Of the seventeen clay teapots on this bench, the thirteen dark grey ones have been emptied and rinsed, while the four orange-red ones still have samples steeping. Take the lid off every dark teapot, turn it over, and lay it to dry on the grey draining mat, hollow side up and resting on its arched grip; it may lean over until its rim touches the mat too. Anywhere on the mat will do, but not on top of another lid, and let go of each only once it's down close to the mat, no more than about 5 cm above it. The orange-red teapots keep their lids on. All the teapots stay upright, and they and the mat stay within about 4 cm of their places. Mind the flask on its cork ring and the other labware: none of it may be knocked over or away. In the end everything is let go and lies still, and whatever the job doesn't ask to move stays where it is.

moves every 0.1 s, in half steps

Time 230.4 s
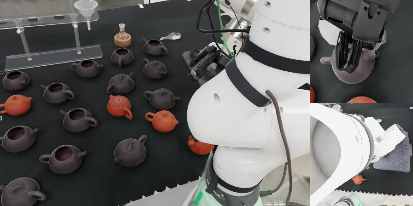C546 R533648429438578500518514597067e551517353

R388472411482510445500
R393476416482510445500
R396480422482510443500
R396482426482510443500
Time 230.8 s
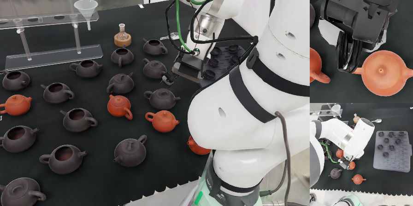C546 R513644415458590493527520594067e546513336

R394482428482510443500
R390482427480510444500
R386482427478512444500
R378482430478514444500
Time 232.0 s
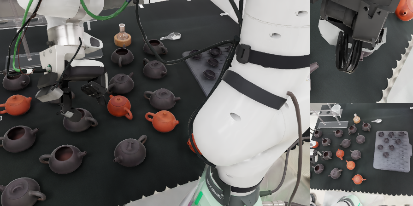C546 R456641375530589464560512579067e523521352

R324520425466516445500
R322522425466516445500
R326526431469514447500
R331528435471514451500
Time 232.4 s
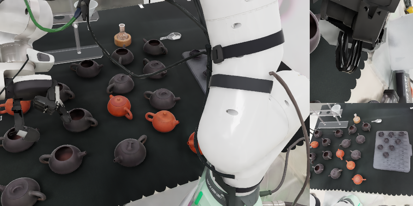C546 R433644361547573450568505573067e503538367

R350528447476512458500
R367526457478510464500
R401520478483508474500
R425512493488506479500
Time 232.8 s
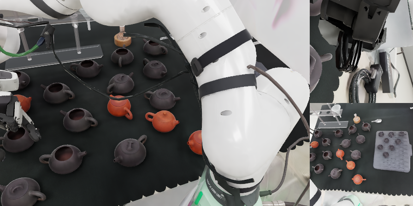C546 R417648351555561443571501570067e488557371

R455504509493506487500
R474496517495504490500
R484492520497504494500
R490490517497502494500
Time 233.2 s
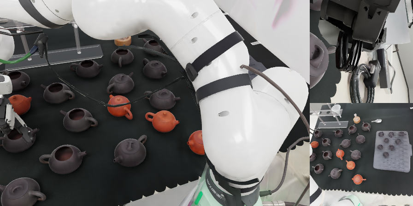C546 R412650350557557441572500569067e484564371

R491490515499502494500
R493492515499502494500
R493498513
R493500511
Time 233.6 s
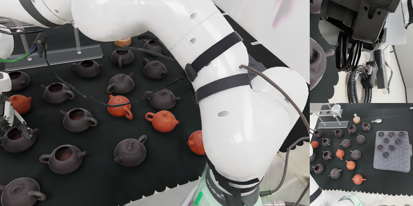C546 R411649351557556440573499569067e484566371

R495502507
R498502504
R500500502
hold
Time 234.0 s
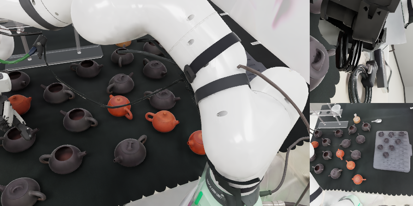C546 R410649352557555440573499568067e484568372

R504496502
R504498502
R504498504
R504498504
R504498504
R504498504
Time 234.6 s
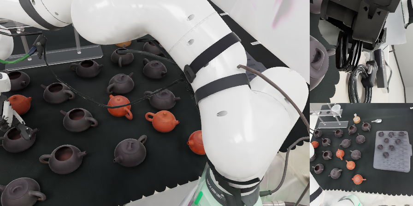C546 R410649352557556440573499569067e484567372

R504498502
R504498502
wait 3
R504500498
R504500498
hold
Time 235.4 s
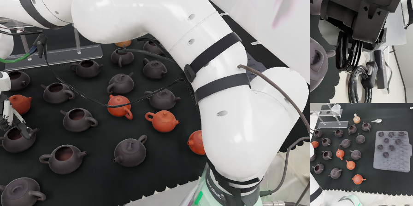C546 R411649352558556440573499569067e484567372

hold
hold
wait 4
R497508492
R496516484498502500500
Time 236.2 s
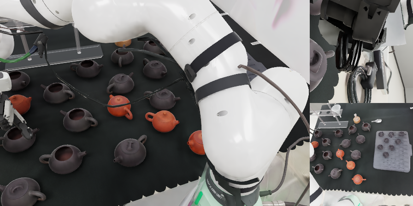C546 R411649352558556440572499569067e484567372

R496536462496502498500
R494554442494502497500
R494574424491502495500
R495588412489500495500
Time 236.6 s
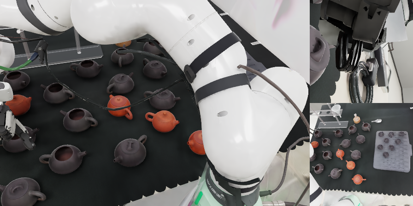C546 R413655346560553440572497569067e483568371

R496590420489502495500
R497588432490502499500
R495572452490504501500
R495558466492504503500
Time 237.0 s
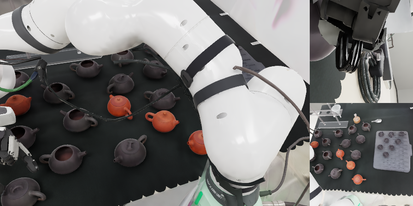C546 R415666337562550440572496570067e480572370

R492542479492504505500
R488534483494504505500
R487524487494504505500
R487520487494504505500
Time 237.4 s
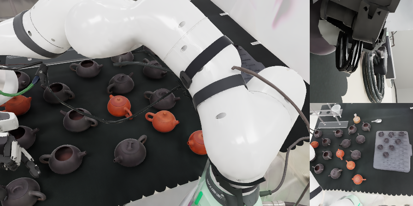C546 R416669336562550439572496569067e480574370

R487516489494504505500
R487516489494504505500
R487516489494504505500
R487516489494504505500
R487514489496502502500
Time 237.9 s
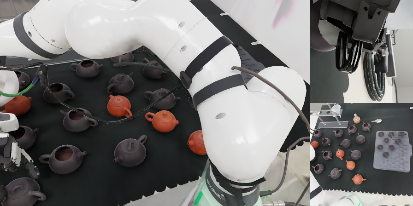C546 R415670336560550438573498569067e480575370

R491510493
R491506495
R490502499
R492498501
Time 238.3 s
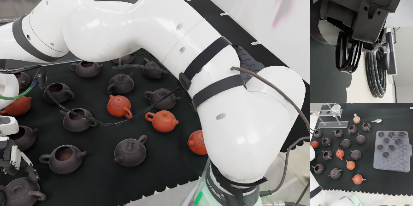C546 R414672334560550437573499569067e479576369

R494498503
R498498504
hold
R504498502
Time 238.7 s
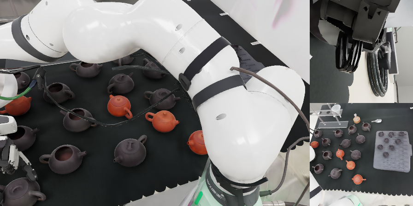C546 R413672335560550437573499568067e479576369

R504498500
R504496500
R504496500
R504496500
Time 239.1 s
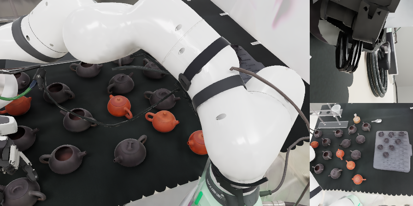C546 R414672335560550437573499569067e479576369

R502496500
hold
hold
R500498500500500500465
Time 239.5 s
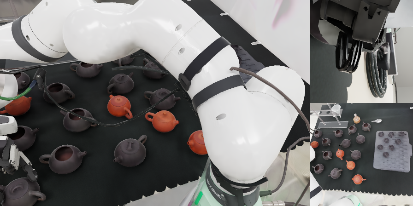C546 R414672335560550437573499569065e479576369

R500498500500500500465
R500498500500500500474
R500498500500500500484
R502498500500500500484
R502498500500500500484
R502490500
R502482500
R502464500
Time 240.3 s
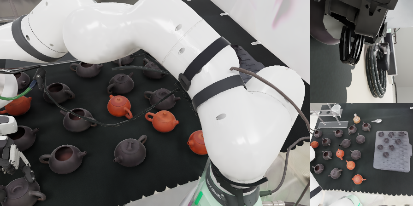C546 R414671335560550437572499569054e479576369

R502446502
R511426505500500502490
R519412510503500506490
R542412520506496518490
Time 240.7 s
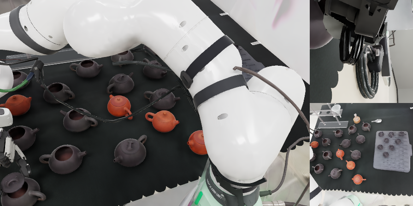C546 R413663336560551438572500570054e481570369

R563418528509492529490
R593430541513486545490
R614444553516482557490
R635460563520480562490
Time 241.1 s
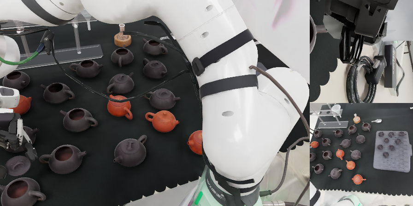C546 R420652341552563442566514574054e491552368

R650470571525478566490
R660480576527478566490
R663486578529478563490
R663492580528478561490
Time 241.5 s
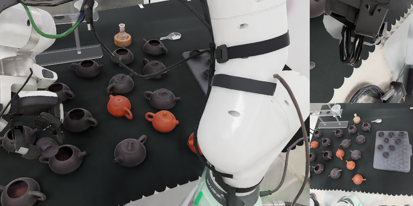C546 R438647352533581451552528581054e510530361

R661494580528478559490
R657496579528480557490
R655498581528482556490
R653498583526482556490
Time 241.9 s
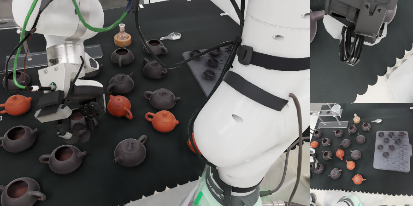C546 R458646363514591461535533588054e527518346

R651498581526482556490
R651500583526482554490
R651500583526482554490
R653502583525482552490
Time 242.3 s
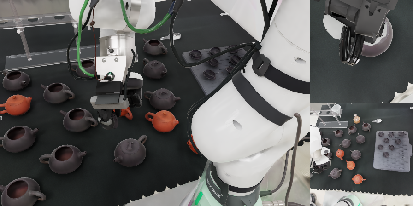C546 R478646375491594468519534592054e538513332

R653504583523482550490
R653506583523480550490
R651510581521480548490
R651512581521480548490
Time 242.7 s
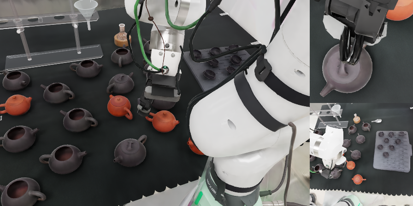C546 R499647388470592474505529596054e545513328

R649514580521480546490
R649520580519480546490
R647526580517478545490
R647536582515478545490
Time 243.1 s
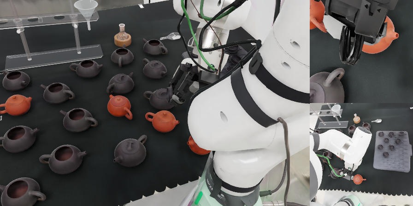C546 R520647400449584480492519598054e549513334

R650542587512476543490
R654552591512476541490
R658558595510476541490
R658568591510476539490
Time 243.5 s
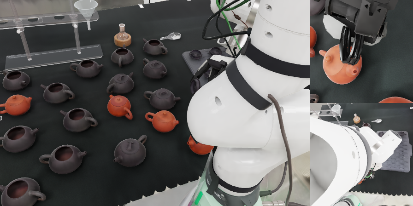C546 R542651414434573482481508598054e553518355

R653572587508476539490
R630578575503480534490
R610580569503486530490
R575578551502490520490
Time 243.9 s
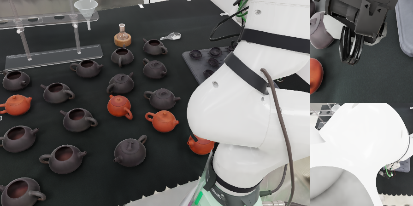C546 R562662425426564478473502596054e560530377

R550572537501492514490
R526556521501494510490
R511542511503496510490
R505526506503496508490
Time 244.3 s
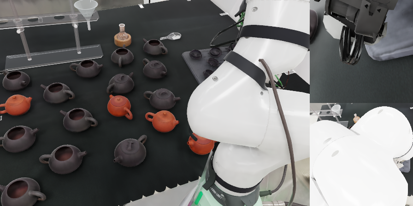C546 R566672428426562475471503596054e563540387

R502518502505498508490
R504508502505498508490
R504502500507498507490
R504500500507498507490
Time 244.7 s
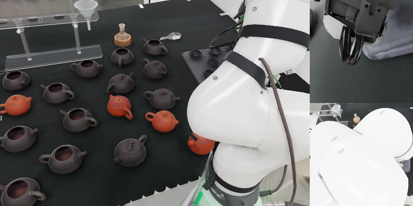C546 R566674429425562475470503595054e564541389

R504500500507500507490
R504500498507500505490
R504500498507498505490
R504500498505498506490
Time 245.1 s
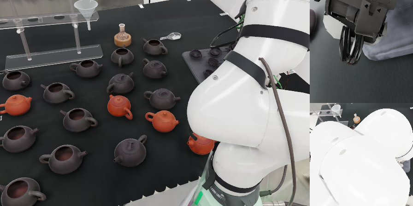C546 R566673429424561475470501595054e564541389

hold
hold
R500504500
hold
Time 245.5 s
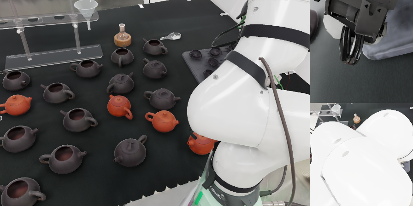C546 R567673428423560476470500595054e565541388

hold
hold
hold
hold
R500500500500500498522
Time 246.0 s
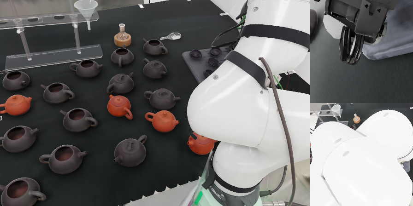C546 R567674429423560476470500595054e565542389

R500500500500500498522
R500500500500500498516
R500498500500500498510
R500498500500500498507
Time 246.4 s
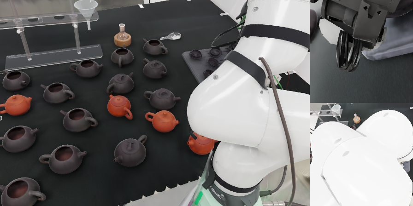C546 R567674429424560476470499595066e565542388

R500498498500500498505
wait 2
R498488498
R498476498
R492448503
R486420503
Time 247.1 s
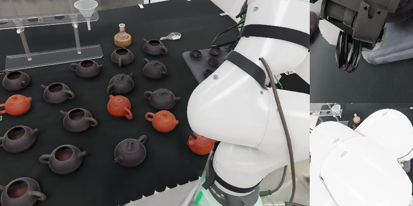C546 R566672430424560477470499595067e564540387

R467392507507496491500
R451374511515490484500
R427374513529482473500
R413380513540474462500
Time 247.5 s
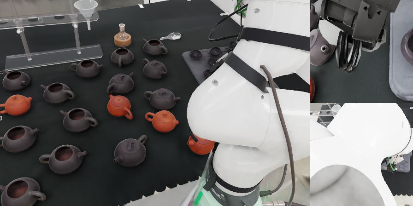C546 R560657436429568480466492594067e559530377

R401402514554468452500
R393418513559464448500
R393436513563464447500
R397448512563464447500
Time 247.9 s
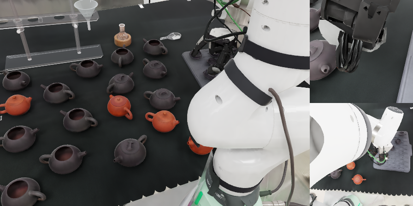C546 R544645442452588493446477581067e550518357

R407462513561464450500
R413472515559466452500
R423480516554470456500
R431484517550472461500
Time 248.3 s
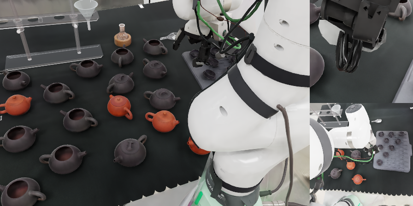C546 R530642447475596515427471561067e547514344

R439488516545474465500
R446490520541476468500
R450492519539478470500
R450492521537480470500
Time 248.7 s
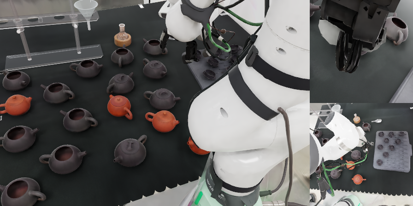C546 R520642450489594533415473545067e545514341

R450494523539480470500
R448496527539478468500
R443502532541478466500
R440510538543478464500
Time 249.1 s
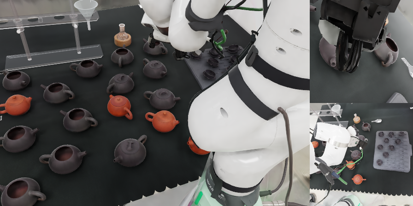C546 R511641452497586551407479530067e542514342

R430516547544476461500
R423522556546476461500
R423526558543478466500
R427528558537482470500
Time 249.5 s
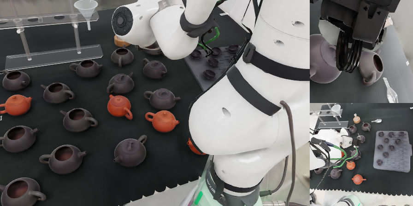C546 R501644455505573568401493515067e537516348

R445526550528486479500
R460518544521490486500
R478508538515494492500
R487498533512496495500
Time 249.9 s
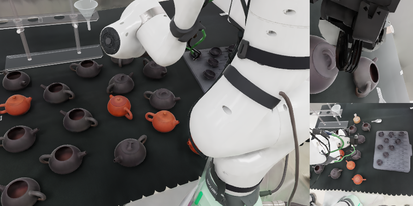C546 R496648458507567574401499511067e533518355

R491492527510496497500
R492488523508498497500
R492490521508498499500
R494490521508498499500
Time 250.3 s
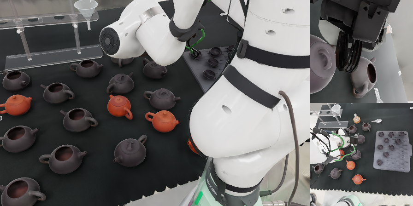C546 R496648460507566575401499510067e533519356

R494494517506498499500
R495498511
R497502506
R500502504
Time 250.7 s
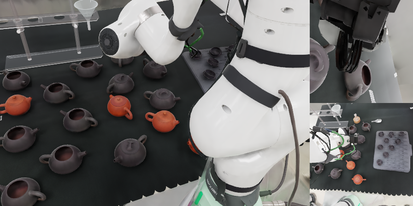C546 R495647461507564576400499509067e533519357

hold
hold
hold
hold
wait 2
